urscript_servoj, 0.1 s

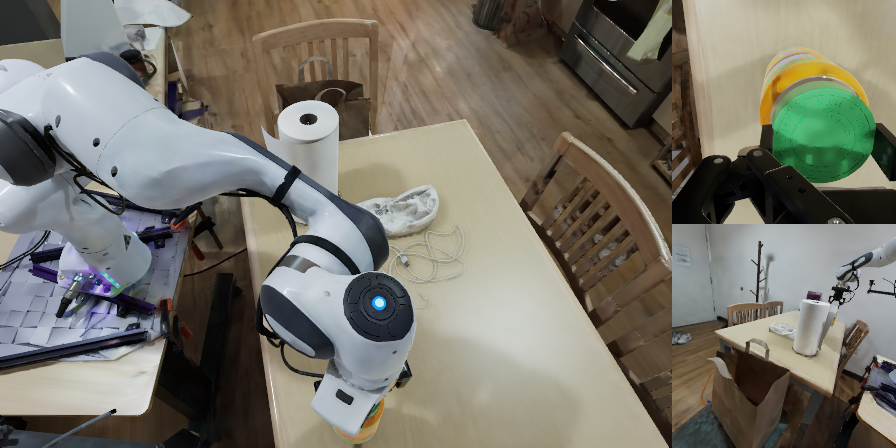R joints -27 29 -7 -86 3 114 43, 584 -374 221, -1 -2 -100, 97 25 -2, 69. Camera 551 -534 938, -1 57 -82, 100 0 -1
servoj([-0.4658, 0.5046, -0.1234, -1.5001, 0.0507, 1.9950, 0.7418])
rq_move(56)

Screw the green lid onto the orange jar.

servoj([-0.5176, 0.6231, -0.0870, -1.3441, 0.0617, 1.9593, 0.5254])
rq_move(172)
